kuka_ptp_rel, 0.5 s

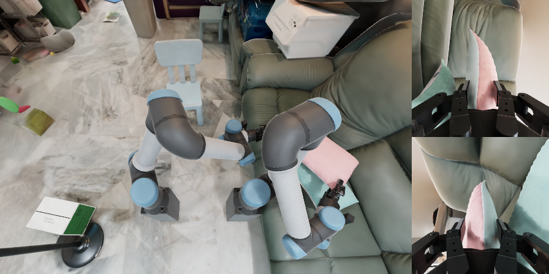R joints -332 -100 143 -61 -25 -75, 42 -632 647, 78 -61 -13, -11 6 -99, 45. L joints -250 -61 106 -44 95 85, 352 -393 614, 25 -97 -2, 10 0 100, 34. Camera -181 -29 1494, 49 1 -87, 1 -100 0

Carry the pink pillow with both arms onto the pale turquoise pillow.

R: PTP_REL {A1 -4.55, A2 2.80, A3 -0.12, A4 1.72, A5 -0.13, A6 -4.04}
R: GRIP(5.6)
L: PTP_REL {A1 -0.61, A2 1.90, A3 -2.27, A4 -0.94, A5 3.01, A6 1.06}
L: GRIP(0.0)
